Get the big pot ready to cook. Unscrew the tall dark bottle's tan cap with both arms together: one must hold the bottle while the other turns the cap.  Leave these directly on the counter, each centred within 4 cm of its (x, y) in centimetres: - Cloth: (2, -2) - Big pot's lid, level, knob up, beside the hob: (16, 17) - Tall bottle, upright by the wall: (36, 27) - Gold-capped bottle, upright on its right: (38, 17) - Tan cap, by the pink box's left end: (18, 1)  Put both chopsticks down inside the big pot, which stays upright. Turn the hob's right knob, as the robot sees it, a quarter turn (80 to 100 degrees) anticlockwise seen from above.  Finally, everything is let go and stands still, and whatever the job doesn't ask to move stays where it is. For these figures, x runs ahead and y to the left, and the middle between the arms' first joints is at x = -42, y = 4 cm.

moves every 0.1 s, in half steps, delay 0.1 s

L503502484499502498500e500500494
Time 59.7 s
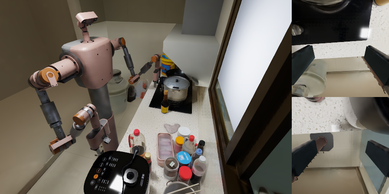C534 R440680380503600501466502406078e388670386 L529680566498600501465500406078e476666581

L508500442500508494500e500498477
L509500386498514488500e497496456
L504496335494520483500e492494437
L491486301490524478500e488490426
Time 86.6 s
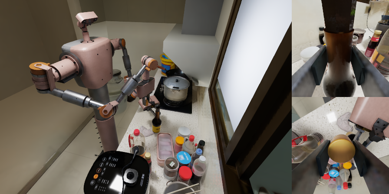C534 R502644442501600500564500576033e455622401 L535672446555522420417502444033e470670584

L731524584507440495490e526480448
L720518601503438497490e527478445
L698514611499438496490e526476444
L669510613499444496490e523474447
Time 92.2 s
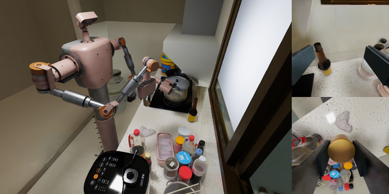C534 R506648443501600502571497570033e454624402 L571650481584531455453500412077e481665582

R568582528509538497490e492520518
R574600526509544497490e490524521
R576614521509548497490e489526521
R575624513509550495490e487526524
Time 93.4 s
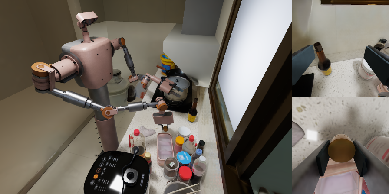C534 R541716444521598503596479483033e447636414 L571650481584531455453500412077e481665582

R501514496e497504503
hold
hold
hold
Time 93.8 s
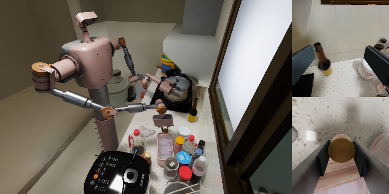C534 R541716444522598503596479482033e447637415 L571650481584531455453500412077e481665582

hold
R501514502e500500506
R501540502e500498513
R498544501e501498515
R497522499e500500506
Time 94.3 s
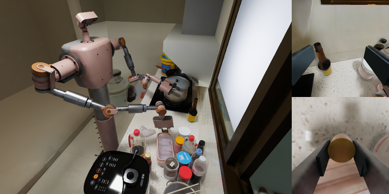C534 R541723444522598503596479482033e447636416 L571650481584531455453500412077e481665582

R498506501
hold
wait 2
R500498500500500500514
R500500500500502500513
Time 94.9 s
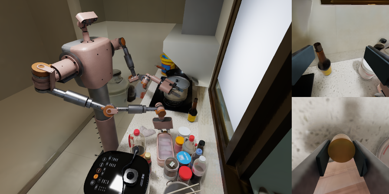C534 R541723444522598503596479482043e447637417 L571650481584531455453500412077e481665582

R500500500500500500507
hold
hold
hold
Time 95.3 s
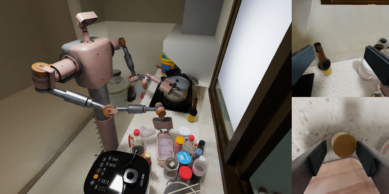C534 R541723444522598503596479482046e447637416 L571650481584531455453500412077e481665582

hold
R498474501
R497446499
R494416496500502500500
R492396490500506500500
R488398473503516501500
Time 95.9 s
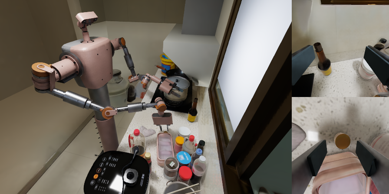C534 R538705444521598503596480478046e447637410 L571650481584531455453500412077e481665582

R484404457503526503500
R481418449504532505500
R482430445506534506500
R481434443506534506500
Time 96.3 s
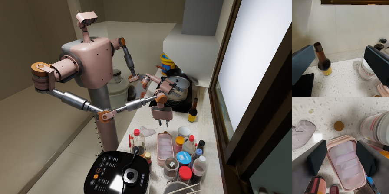C534 R534690435517598502589485458046e447635403 L571650481584531455453500412077e481665582

R481434443504536505500
R482434445504536505500
R482436445505534507500
R482436445505534507500
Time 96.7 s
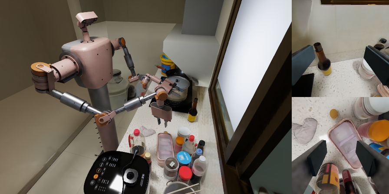C534 R530677423512599501575491434046e448632397 L571650481584531455453500412077e481665582

R480434446506534504500e505486485
R484446455504528505500e504490492
R488458468503524503500
R496478482503512501500
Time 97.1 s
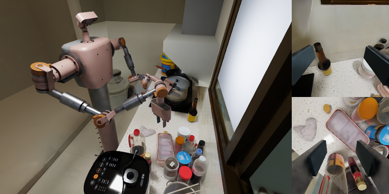C534 R527666414509600502559496419046e449630394 L571650481584531455453500412077e481665582

R500494494
hold
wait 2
R480510446499506504500e485512471
R425532325500522511500e447540413
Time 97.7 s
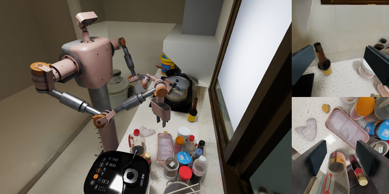C534 R526665409509600502557497418046e446631389 L571650481584531455453500412077e481665582

R371544240500536517500e408558372
R376536281498532513500e414544393
R438514401498516505500e456520450
R487504481
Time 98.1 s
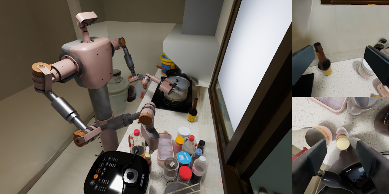C534 R504672369499600500540500408046e435638373 L571650481584531455453500412077e481665582

hold
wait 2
R502526499e492510503
R503574501e480528509
R499586503e474534511
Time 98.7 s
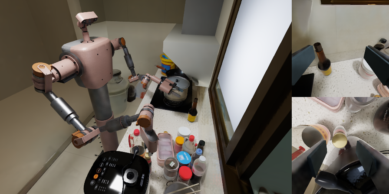C534 R506678369501600499540499408046e433640372 L571650481584531455453500412077e481665582

R494548502e487518505
R496512501
hold
hold
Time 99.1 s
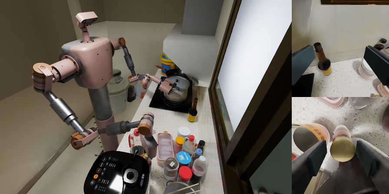C534 R504685370499600500540500408046e430643374 L571650481584531455453500412077e481665582

hold
R502498499500500500460
R502496499500500500460
R502498499500500500469
R501498497500500500469
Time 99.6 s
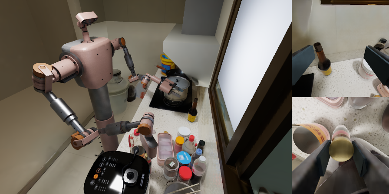C534 R505685369499600500540500408032e431643373 L571650481584531455453500412077e481665582

R504474501500500500469
R508450504
R517420506
R524400508
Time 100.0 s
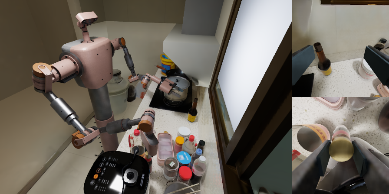C534 R506676370499600499540500408032e435638374 L571650481584531455453500412077e481665582

R536400523
R546410539e561438538
R542430540e551448541
R535446536
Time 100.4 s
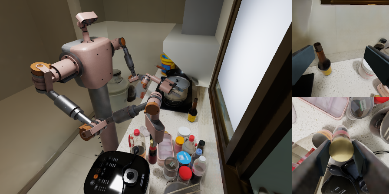C534 R515656377499600500540500409032e445627378 L571650481584531455453500412077e481665582

R518470519
R506490504
hold
hold
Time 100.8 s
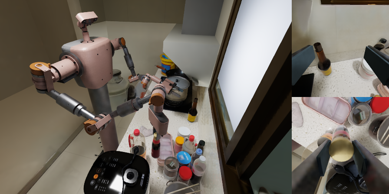C534 R517654379499600500541500409032e448624381 L571650481584531455453500412077e481665582

hold
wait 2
R508502540500496500490e506500517
R518510638500486500490e520504561
R516516743500472500490e530510611
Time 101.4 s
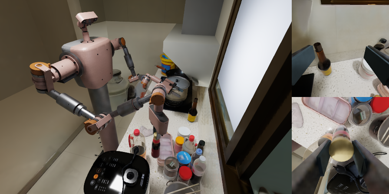C534 R518655397499600500545500411032e450624390 L571650481584531455453500412077e481665582

R494516798500462500490e527510639
R469514777500464500490e516506632
R466508687500476500490e508502591
R484502578500488500490e503500537
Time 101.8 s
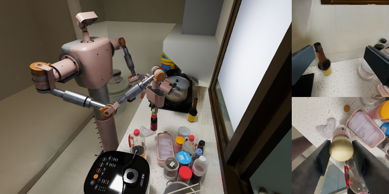C534 R514657444499600501562501422032e453625407 L571650481584531455453500412077e481665582

R497500514
hold
hold
hold
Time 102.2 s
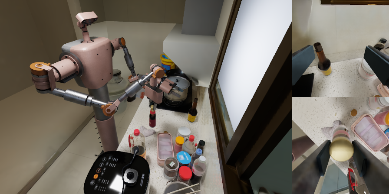C534 R514657445500600500563500422032e454625411 L571650481584531455453500412077e480665583

hold
L477514485503508501500e492506507
L416552452506530500500e468520529
L337590421506556500500e437534555
L270608413503570503500e416540573
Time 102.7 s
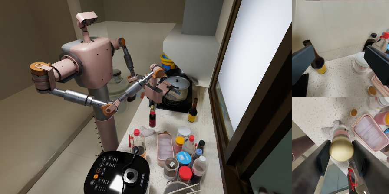C534 R514657445500600500563500422032e454625411 L554659471573532439435504424077e474668588

L244594427498568505500e412534575
L265564452494558506500e421524565
L342534477493536505500e447512543
L437512495497512503500e479504518
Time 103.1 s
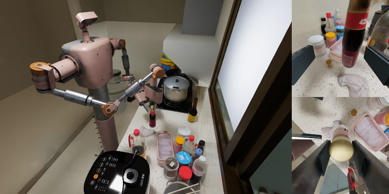C534 R514657445500600500563500422032e454625411 L507674459540532414409499457077e460673600

L488504502
hold
hold
hold
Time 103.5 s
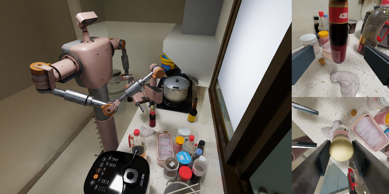C534 R514657445500600500563500422032e454625411 L507674459540531414409499458077e459674599

L511510479e508500482
L537530433e520498437
L555542401e525494406
L544532416e522492420
L520512461e512494462
